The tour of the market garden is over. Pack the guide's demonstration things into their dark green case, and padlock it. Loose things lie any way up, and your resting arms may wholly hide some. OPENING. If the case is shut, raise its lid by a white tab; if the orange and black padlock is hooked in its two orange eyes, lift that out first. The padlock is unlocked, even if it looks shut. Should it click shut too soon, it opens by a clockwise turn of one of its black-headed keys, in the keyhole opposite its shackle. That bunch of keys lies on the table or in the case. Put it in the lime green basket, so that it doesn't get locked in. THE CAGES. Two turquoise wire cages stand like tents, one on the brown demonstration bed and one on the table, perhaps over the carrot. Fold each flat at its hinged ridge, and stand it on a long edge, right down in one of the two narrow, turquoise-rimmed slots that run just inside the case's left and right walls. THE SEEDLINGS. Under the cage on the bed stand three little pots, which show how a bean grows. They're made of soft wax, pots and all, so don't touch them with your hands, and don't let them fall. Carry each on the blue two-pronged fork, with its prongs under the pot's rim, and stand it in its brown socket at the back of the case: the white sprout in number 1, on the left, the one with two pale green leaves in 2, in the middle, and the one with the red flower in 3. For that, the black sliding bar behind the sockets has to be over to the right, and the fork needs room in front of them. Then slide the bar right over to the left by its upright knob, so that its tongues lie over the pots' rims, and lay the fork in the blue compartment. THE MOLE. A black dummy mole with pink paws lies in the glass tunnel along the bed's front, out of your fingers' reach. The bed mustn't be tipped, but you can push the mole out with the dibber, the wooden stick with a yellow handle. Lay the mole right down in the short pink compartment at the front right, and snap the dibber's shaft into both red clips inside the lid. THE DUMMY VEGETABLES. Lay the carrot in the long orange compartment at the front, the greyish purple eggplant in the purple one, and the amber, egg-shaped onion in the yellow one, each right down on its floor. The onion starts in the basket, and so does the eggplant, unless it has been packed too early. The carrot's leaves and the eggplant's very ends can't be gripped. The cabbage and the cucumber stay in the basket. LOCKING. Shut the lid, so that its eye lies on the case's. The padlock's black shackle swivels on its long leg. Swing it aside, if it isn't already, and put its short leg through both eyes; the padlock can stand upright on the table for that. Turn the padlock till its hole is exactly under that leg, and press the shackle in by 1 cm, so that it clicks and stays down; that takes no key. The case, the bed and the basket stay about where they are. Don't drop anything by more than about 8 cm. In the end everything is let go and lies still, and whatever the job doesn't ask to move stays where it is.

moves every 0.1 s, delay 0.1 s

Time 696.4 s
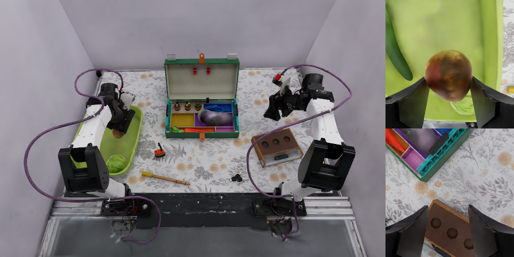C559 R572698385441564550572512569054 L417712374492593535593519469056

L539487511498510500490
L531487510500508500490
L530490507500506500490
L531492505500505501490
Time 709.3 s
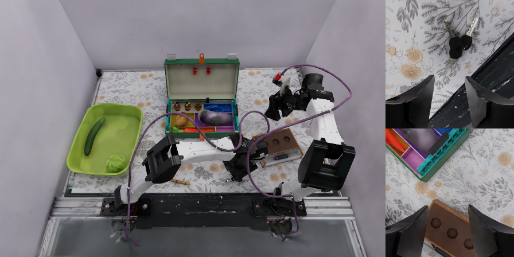C559 R572698385441564550572512569054 L536731330518598510549500413044

L503500495
L501501498
hold
hold
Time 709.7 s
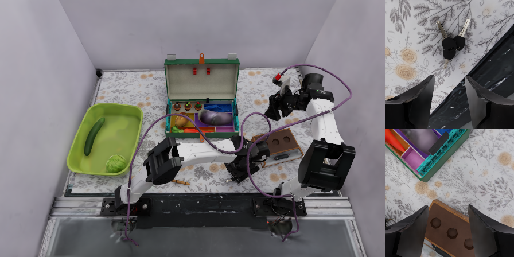C559 R572698385441564550572512569054 L538731328518598510550499413044

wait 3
L500503501500507500500
L501505501500513500500
L502508501500519500500
L502510501501524501500
L501508501501520501500
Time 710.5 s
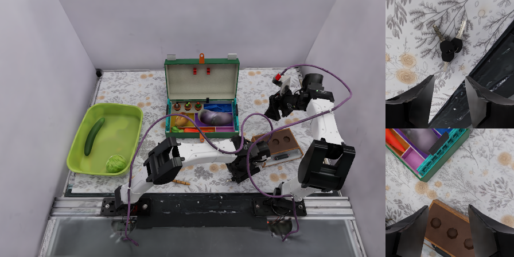C559 R572698385441564550572512569054 L539732328520598508542499409044

L500506501501515501500
L500502501500510500500
L500501501500508500500
L502508501500507500500
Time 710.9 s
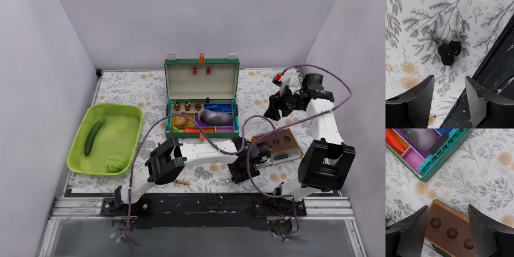C559 R572698385441564550572512569054 L539734328520598506531499405044

L503513501500506500500
L503517502500505500500
L501514501500504500500
L499509501500504500500
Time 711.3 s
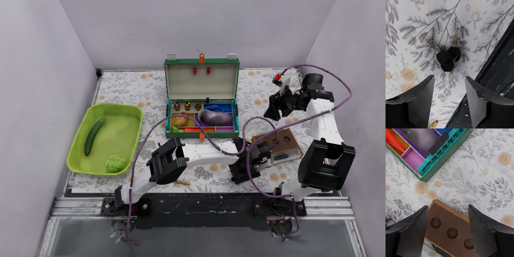C559 R572698385441564550572512569054 L540737328521598505528499404044

L497507500500503501500
L495507499500503502500
L495509499500503502500
L495512499500503502500
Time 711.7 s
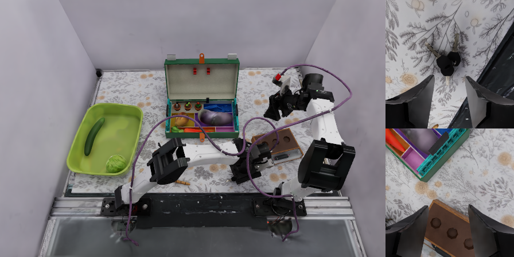C559 R572698385441564550572512569054 L541737328522597505528499404044

L495515500500503502500
L495517500500503503500
L495518500500503503500
L495516500500503503500
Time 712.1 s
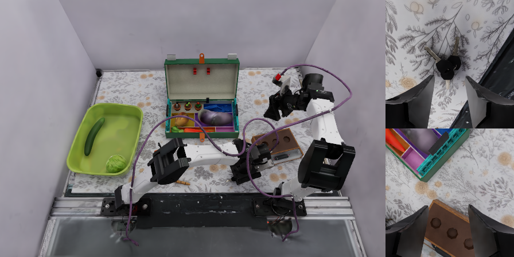C559 R572698385441564550572512569054 L542739329522597505528499404044

L495512500500503502500
L494508500500503502500
L493507499500503502500
L493506499500503502500
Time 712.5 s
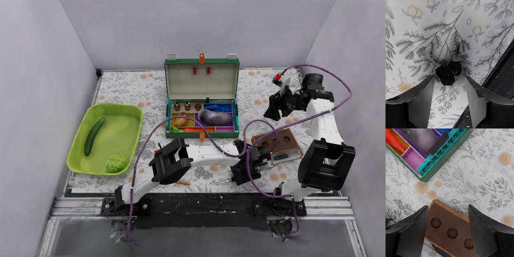C559 R572698385441564550572512569054 L542741329522597505527499404044

L493506499500503503500
L494504499500502502500
L497501500
L497501500
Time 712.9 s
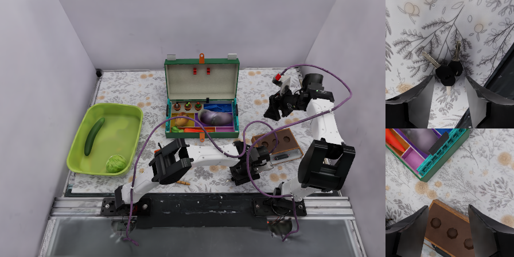C559 R572698385441564550572512569054 L541743329521598505526499403044

L497501499
L497501499
L497501499
L497501500
L497501499
L498501499
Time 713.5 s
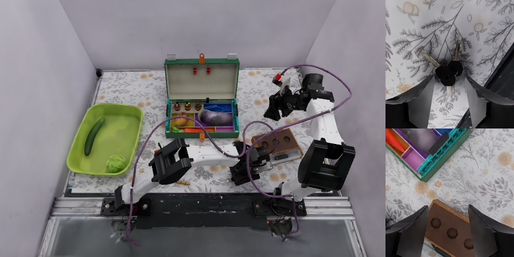C559 R572698385441564550572512569054 L541743329521598505525499403044

L498501499
L497501500
L498501500
L498501500
L498501499499500501460
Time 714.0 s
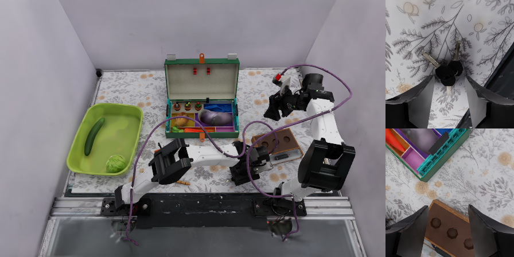C559 R572698385441564550572512569054 L541743329522598505525499403044

L498501499499500501460
L498501499499500501467
L498499500500500501481
L498500500500500501481
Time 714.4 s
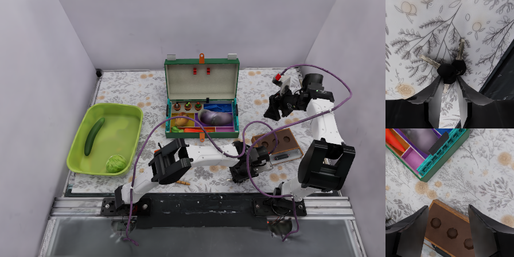C559 R572698385441564550572512569054 L541743328522598504525498403020

L498500501500500501481
L498500501
L498500501
hold
L498500501
L498500501
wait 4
L499485501
L499471501
L492461502501497500490
L490453506502494497490
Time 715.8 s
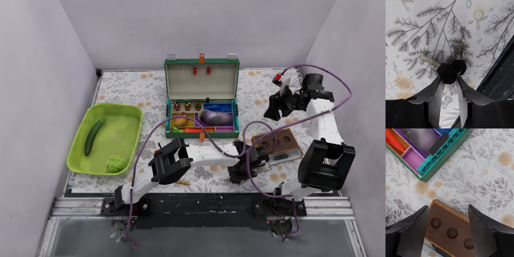C559 R572698385441564550572512569054 L538742327517598503524498403020

L480456509502490494490
L472455512503486492490
L466458514503483491490
L482466513504486490490
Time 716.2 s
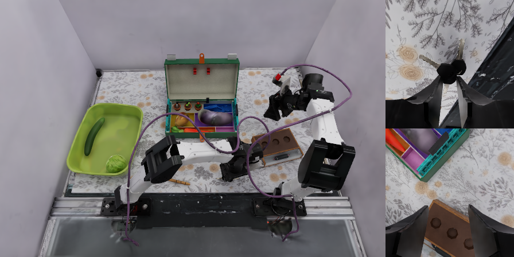C559 R572698385441564550572512569054 L527735328511599502530498405020

L485472513505486490490
L484476513505485490490
L474476513504483491490
L484474514505485490490
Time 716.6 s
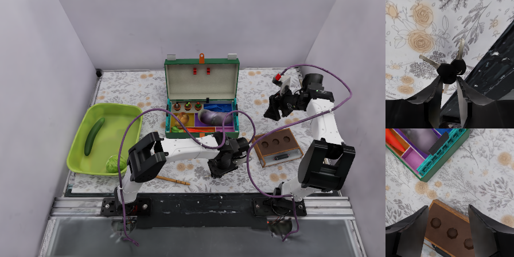C559 R572698385441564550572512569054 L516731329510599504540499408020

L486471516506485488490
L484474515506485489490
L474477514505483491490
L482478514505486491490
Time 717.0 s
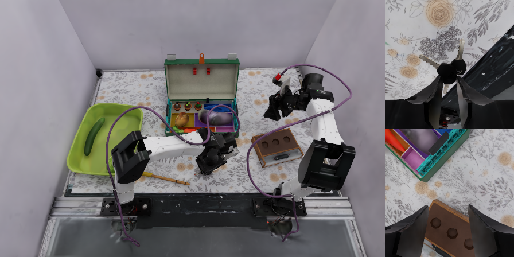C559 R572698385441564550572512569054 L505727332511599506551500414020

L482477515506485491490
L478478513505485492490
L469479513505484493490
L477480513505486493490
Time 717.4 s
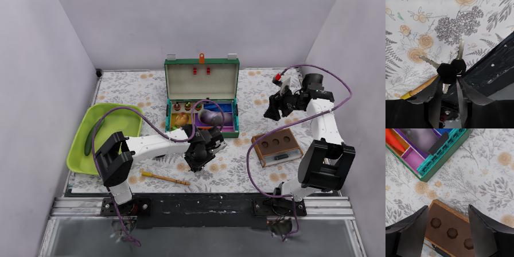C559 R572698385441564550572512569054 L495723334512599509560500420020

L477479513505486493490
L475481513505486494490
L466482513504484495490
L474483511504486495490
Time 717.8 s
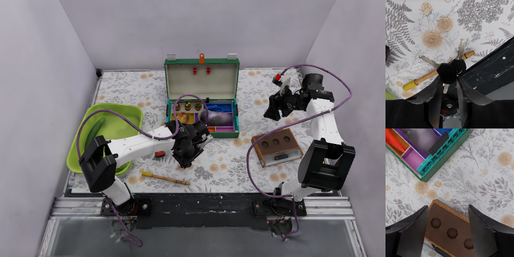C559 R572698385441564550572512569054 L485720337512599511569500428020

L474481511505487495490
L472483511505487496490
L464483512504485496490
L472484511505487496490
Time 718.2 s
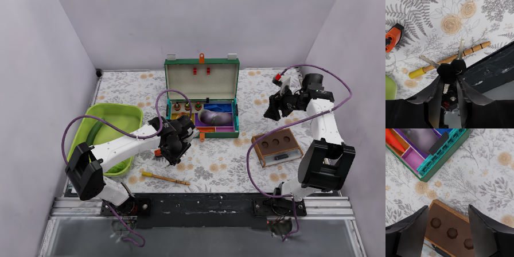C559 R572698385441564550572512569054 L474716339511598514578500437020

L472484511505488496490
L470485510505490497490
L462485512504488497490
L471486511504491497490
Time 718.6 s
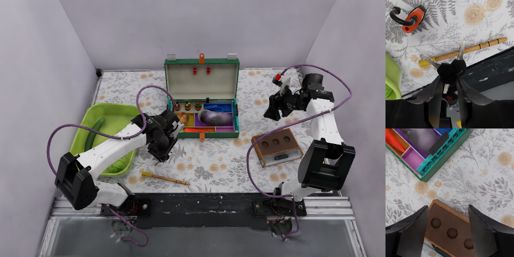C559 R572698385441564550572512569054 L463713341509598516586500449020

L472485510505492497490
L470486510504492498490
L464485511505490497490
L471486510505492497490
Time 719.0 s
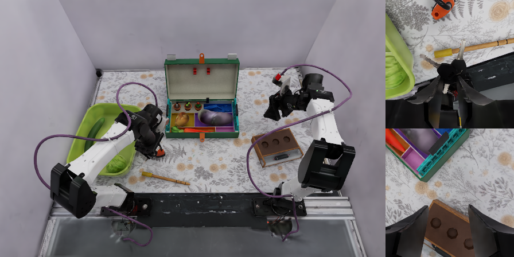C559 R572698385441564550572512569054 L451710343507598518592501460020

L473486510505493497490
L472486512505493497490
L465485515505490497490
L473484515507492497490
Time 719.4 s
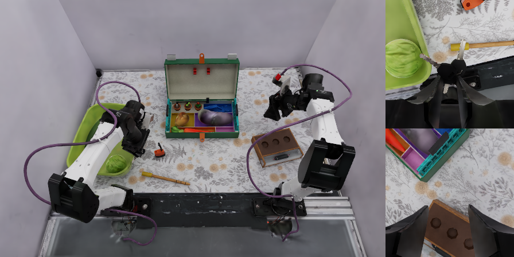C559 R572698385441564550572512569054 L441709344504598517595501470020

L475488521508493497490
L475492527509493497490
L468495533509489497490
L475496533510492498490
